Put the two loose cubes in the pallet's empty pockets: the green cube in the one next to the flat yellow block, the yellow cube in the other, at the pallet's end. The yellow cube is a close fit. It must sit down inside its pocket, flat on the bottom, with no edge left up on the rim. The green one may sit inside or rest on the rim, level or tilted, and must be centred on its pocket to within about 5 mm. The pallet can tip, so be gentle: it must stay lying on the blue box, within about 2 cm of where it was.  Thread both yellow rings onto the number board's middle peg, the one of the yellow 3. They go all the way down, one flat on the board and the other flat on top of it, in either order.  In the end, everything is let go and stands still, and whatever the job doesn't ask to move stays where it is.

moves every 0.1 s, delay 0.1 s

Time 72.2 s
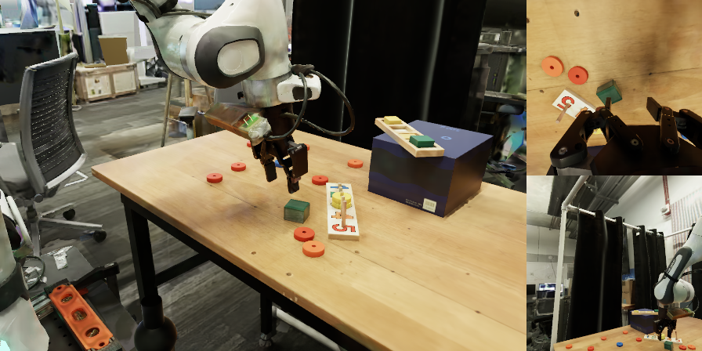C524 R509587433514598510440500580059e422455371

R505494503502498498500
R506492504502498498500
R508491505502498497500
R508490505502498497500
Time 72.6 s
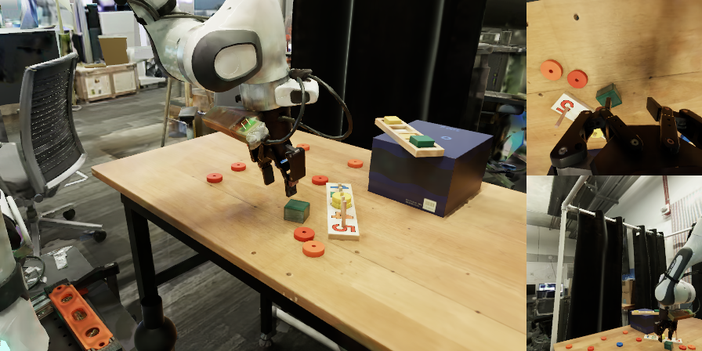C524 R508588432514599510440500580059e422455371

R508490505502498497500
R508490504502498497500
R506491504502498498500
R505493502
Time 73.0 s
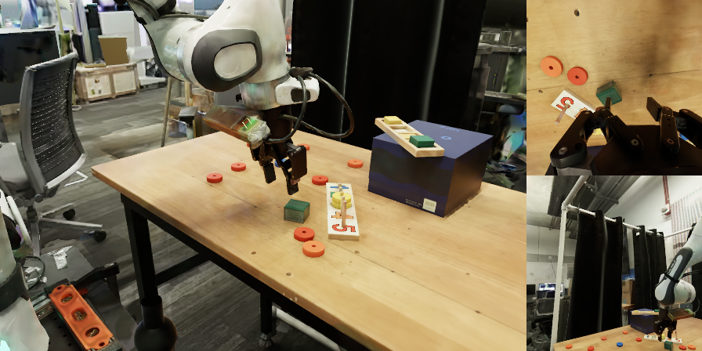C524 R509587433515598512439500579059e422455371

R503496502
R502498501
hold
hold
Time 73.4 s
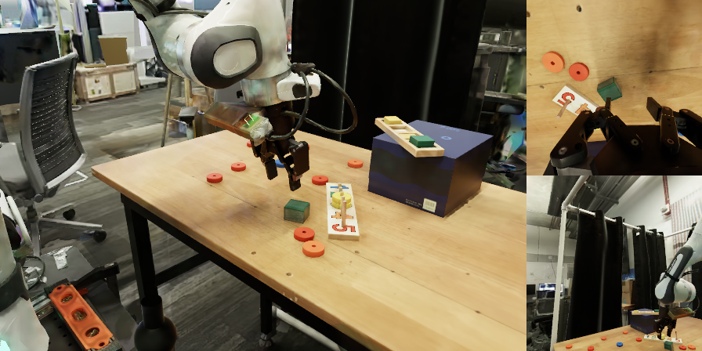C524 R509585433516598513438500579059e421455370

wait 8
R503503498499496500500
R506503495499491500500
R509504492500485500500
R511504490500480500500
R512504489500477500500
